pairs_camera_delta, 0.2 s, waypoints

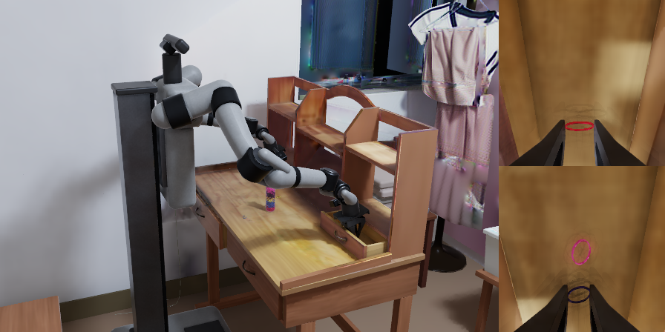R 349 230 1730, 22 88 42, 90 -35 26, 16. L 115 13 2258, 23 88 42, -89 36 -26, 21. Camera 831, 0 -94 -34

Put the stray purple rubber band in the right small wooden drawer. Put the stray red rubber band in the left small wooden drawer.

R: position x=+7 y=-3 z=-2 rotation rx=+0.4 ry=+0.4 rz=-0.9 grip=+15 | L: position x=+7 y=+13 z=+4 rotation rx=+0.1 ry=+0.4 rz=-0.2 grip=-21
